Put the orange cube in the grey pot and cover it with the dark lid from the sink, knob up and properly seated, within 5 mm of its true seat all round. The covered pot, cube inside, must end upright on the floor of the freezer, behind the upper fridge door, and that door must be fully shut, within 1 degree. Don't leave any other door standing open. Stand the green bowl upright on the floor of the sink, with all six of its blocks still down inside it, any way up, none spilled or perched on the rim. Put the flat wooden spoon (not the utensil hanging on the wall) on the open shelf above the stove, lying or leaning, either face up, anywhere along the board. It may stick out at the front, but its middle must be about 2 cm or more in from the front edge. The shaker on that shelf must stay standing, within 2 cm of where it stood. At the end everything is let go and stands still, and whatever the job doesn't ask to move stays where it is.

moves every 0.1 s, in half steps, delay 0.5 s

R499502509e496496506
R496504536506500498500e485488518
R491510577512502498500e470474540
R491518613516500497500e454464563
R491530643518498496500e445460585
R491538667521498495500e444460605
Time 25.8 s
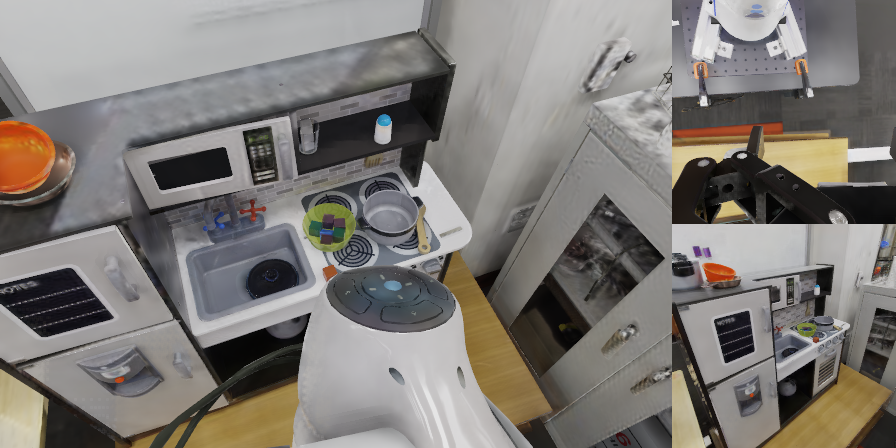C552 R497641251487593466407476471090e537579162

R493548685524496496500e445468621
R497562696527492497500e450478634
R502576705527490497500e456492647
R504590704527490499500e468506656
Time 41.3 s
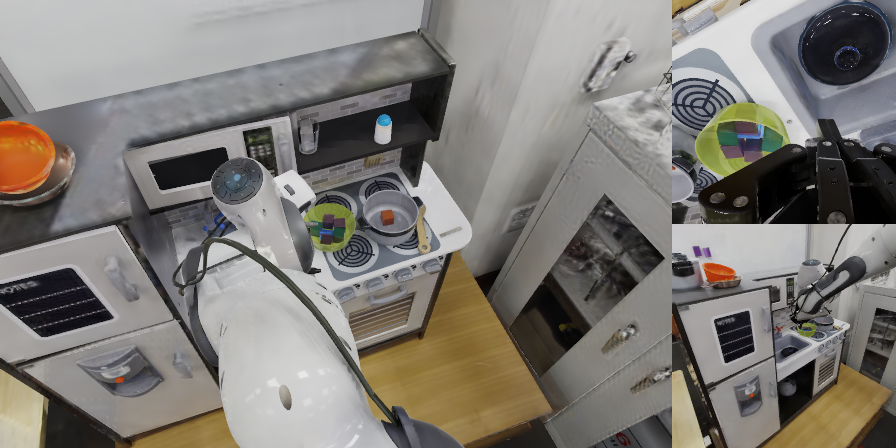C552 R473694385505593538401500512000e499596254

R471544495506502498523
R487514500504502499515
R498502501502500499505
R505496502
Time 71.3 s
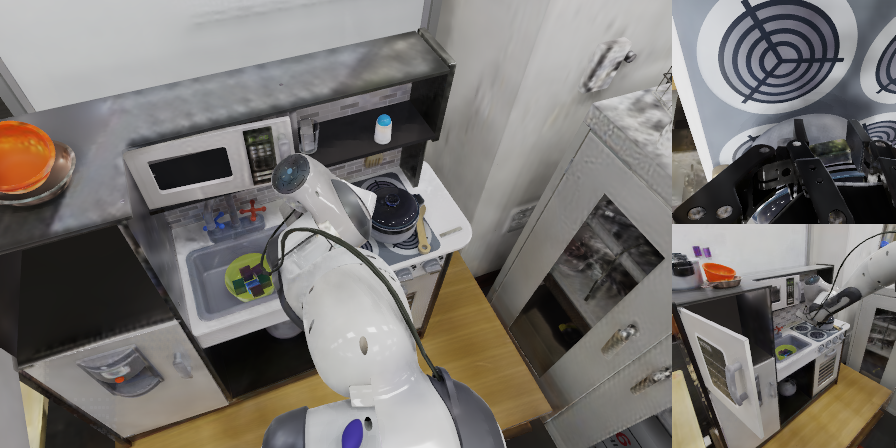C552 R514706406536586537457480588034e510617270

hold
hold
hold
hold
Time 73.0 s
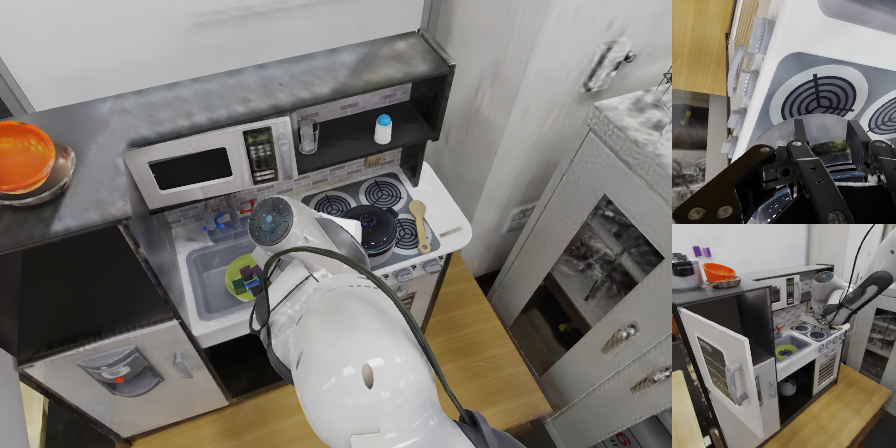C552 R498699378524586546433480572034e510590250

R433480394500480500490
R431482395500480500490
R425480397500480500490
R427480401500482500490
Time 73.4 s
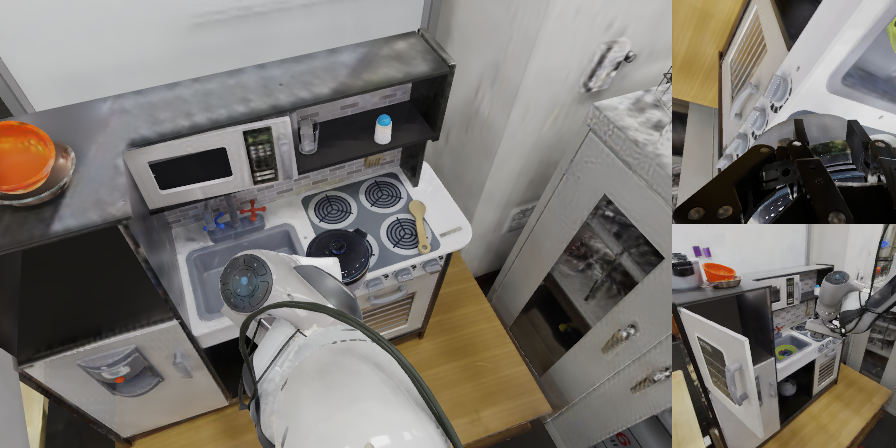C552 R484696357515586550421480558034e511580235

R425480401500482500490
R423482402500482500490
R421484409500480500490
R422486417500478500490
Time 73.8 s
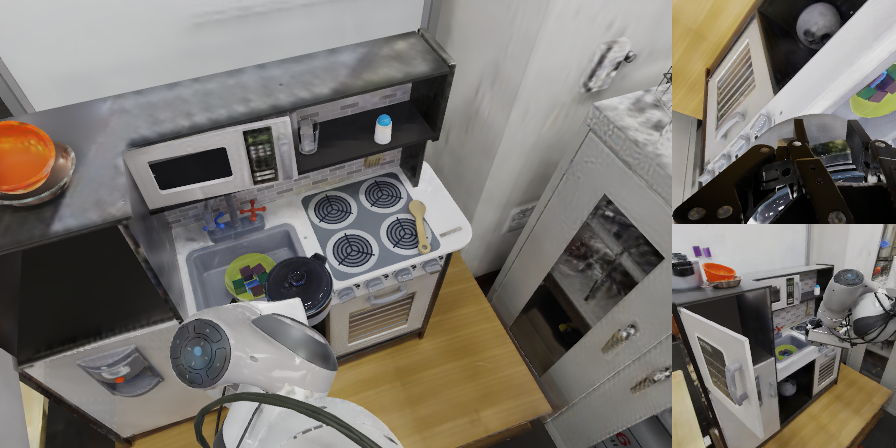C552 R469692336507586551413480545034e512574221

R425490431498478501490
R426492441498478501490
R426496454498476501490
R426498465500474500490
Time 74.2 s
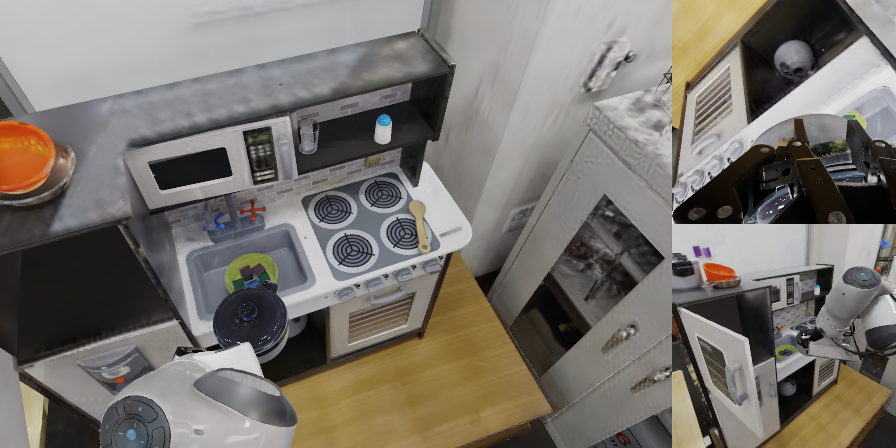C552 R452688316499585552407479531034e513571210

R430502482500476500490
R435506495500478500490
R438508511498480501490
R439508519498480501490
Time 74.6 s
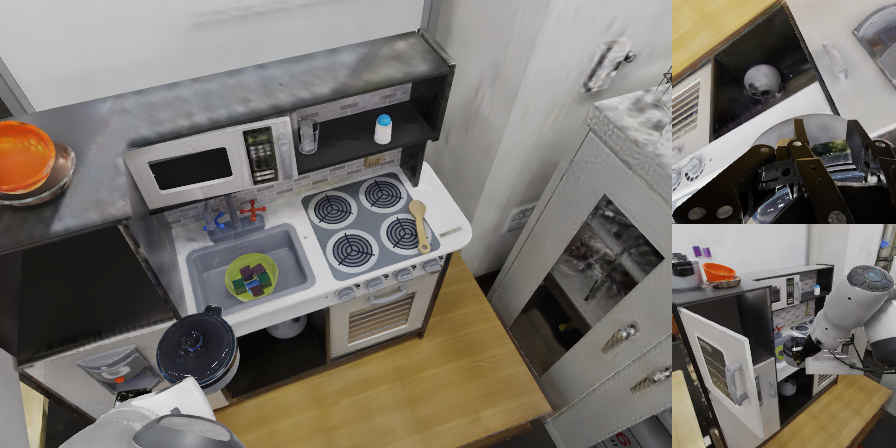C552 R435686304490586551403479515034e512571206

R439508537500484500490
R441506548500488500490
R446508564500490500490
R451508570498494501490
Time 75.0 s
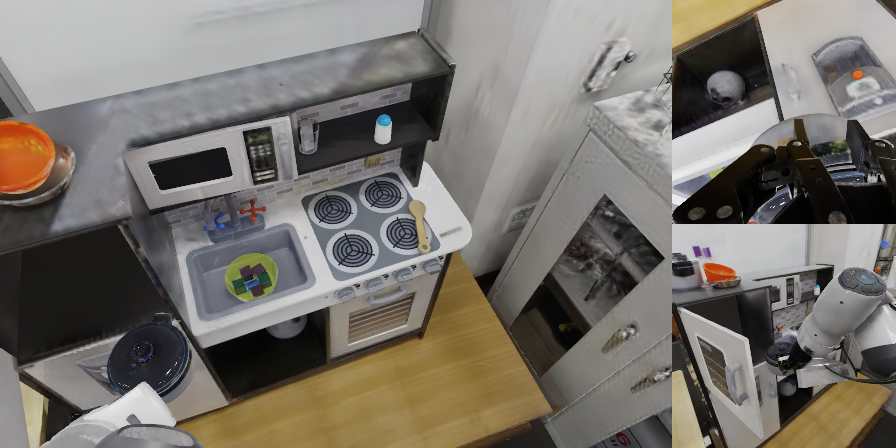C552 R421686302481585548402479498034e508572211

R456510579
R456508586
R459508587
R462508584
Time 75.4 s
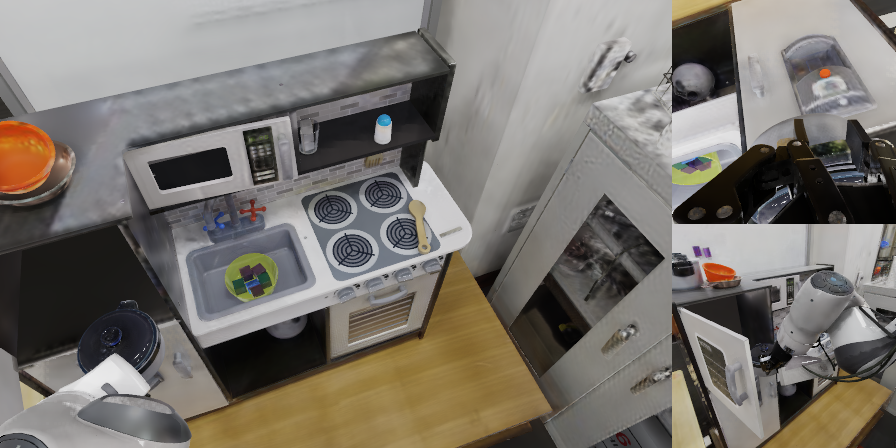C552 R409688312476585546403479488034e501576221

R465508574
R465506570
R474512552
R483520536
